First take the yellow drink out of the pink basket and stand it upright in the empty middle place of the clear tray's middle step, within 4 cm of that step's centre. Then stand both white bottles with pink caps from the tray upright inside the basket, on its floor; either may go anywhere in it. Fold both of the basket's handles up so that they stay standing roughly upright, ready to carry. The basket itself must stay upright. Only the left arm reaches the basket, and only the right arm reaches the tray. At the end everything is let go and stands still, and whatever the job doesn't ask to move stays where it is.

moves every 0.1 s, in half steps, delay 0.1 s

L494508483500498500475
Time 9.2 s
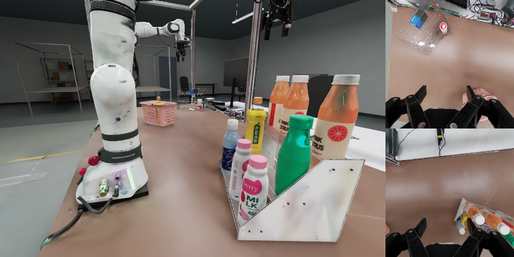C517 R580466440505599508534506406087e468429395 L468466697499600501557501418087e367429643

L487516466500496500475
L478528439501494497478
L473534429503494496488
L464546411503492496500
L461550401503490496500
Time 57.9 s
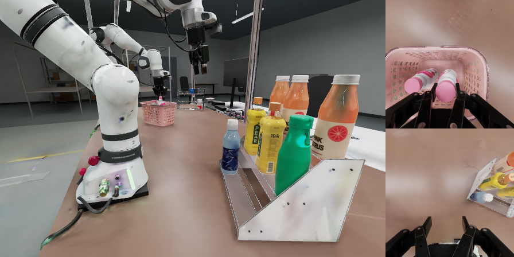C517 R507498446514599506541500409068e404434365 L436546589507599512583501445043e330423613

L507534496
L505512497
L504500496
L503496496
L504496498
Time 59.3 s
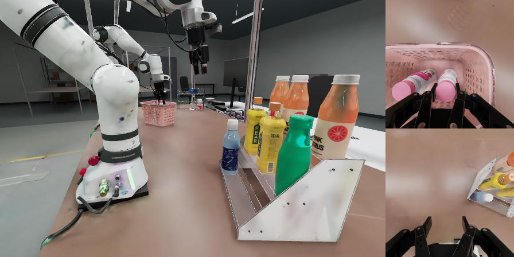C517 R507498446514599506541500409068e404434365 L437552589508599513583500445043e336423613

L499500498500500500518
L500500500500500500518
L500500500500500500512
L500480500
L500462500
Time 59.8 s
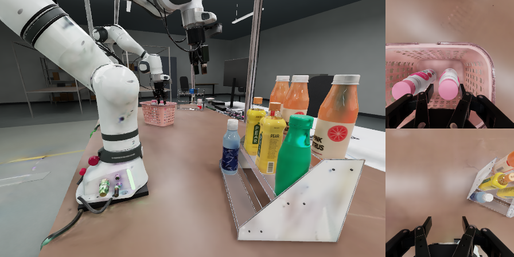C517 R507498446514599506541500409068e404434365 L437551588508599513583500444060e335423613

L499444498497494504500
L497442499496488509500
L504448503493476517500
L508452507490466525500
L521464514489462530500
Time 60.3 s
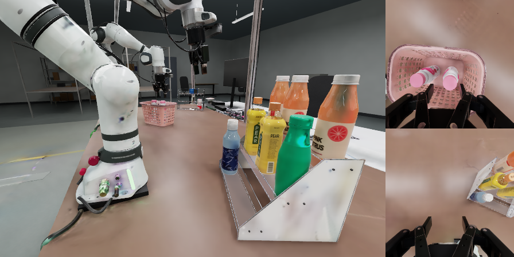C517 R507498446514599506541500409068e404434365 L437538589499599510590506456060e333423614

L533468521488460529500
L539482525489460528500
L539490525489462528500
L541498524490460530500
L545498527489460528500
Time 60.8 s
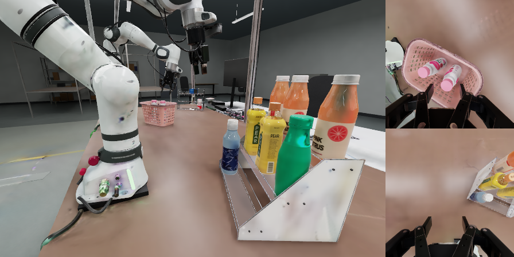C517 R507498446514599506541500409068e404434365 L445532596472596495596527490060e354424621

L543498528489460528500
L542496526489460528500
L542498526488462529500
L544498525488460529500
L542502526489460528500
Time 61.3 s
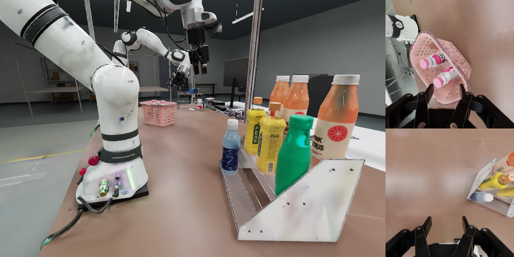C517 R507498446514599506541500409068e404434365 L456532604455585473583551521060e375431634

L542506526489460528500
L538520521489460526500
L533532517489460526500
L520540508490462525500
L511540499489466523500
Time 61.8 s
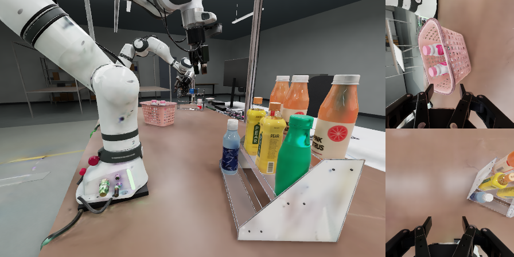C517 R507498446514599506541500409068e404434365 L464537610450569448555572542060e389442644

L505536497492472520500
L505532497492474515500
L504522496495482512500
L503516496496486506500
L503508496499494503500
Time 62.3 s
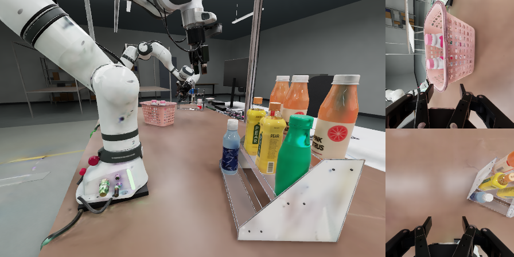C517 R507498446514599506541500409068e404434365 L465545610453558433533582548060e393448649

L501502497
hold
hold
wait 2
L501516497500500500460
L500528496500498500460
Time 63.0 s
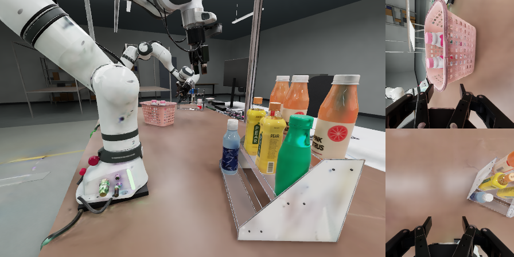C517 R507498446514599506541500409068e404434365 L465546610454557432532582548060e394448650

L499538494500500500460
L499538494499500498460
L499534494499500498462
L497536495500500500472
L494528488500500500482
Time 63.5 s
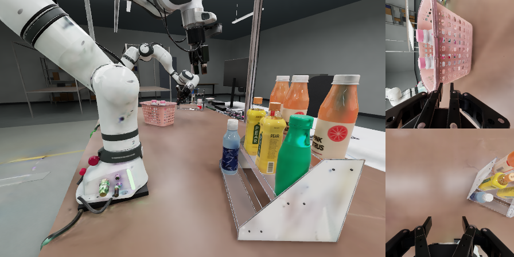C517 R507498446514599506541500409068e404434365 L465554608454557432531582548014e396450650

L490522480500500500492
L485508474
L484496472
L489480483
L496470493
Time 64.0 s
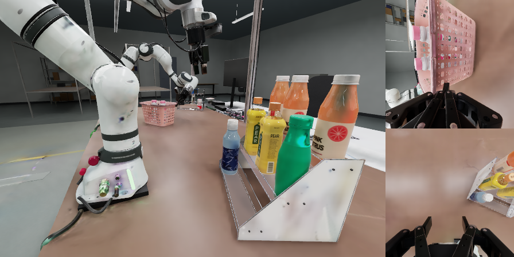C517 R507498446514599506541500409068e404434365 L462557603454557432531582548000e395449649

L500466500
L500464500
L496462497
L493460495
L483460497
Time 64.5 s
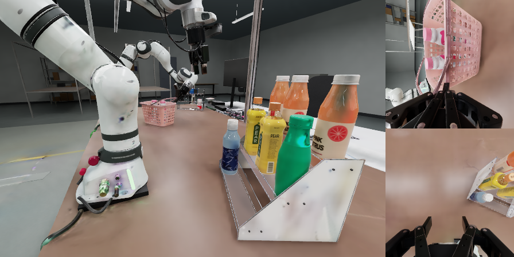C517 R507498446514599506541500409068e404434365 L461548602454557432531582548000e391445647

L477462503
L472464512
L471468517
L467476519
L465480520
